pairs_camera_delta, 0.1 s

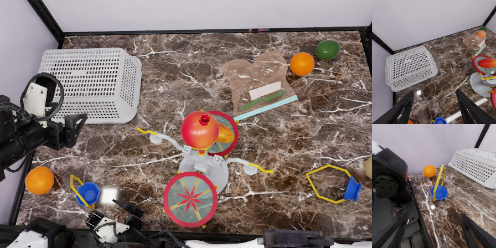R -208 244 737, -75 -30 59, 55 -78 29, 94. L -265 -26 648, 35 -44 83, 92 33 -22, 77. Camera 850, -7 -41 -91

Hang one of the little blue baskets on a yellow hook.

R: position x=-1 y=+3 z=+12 rotation rx=-0.2 ry=+0.1 rz=-0.5 grip=+1 | L: position x=+0 y=+0 z=+0 grip=+1
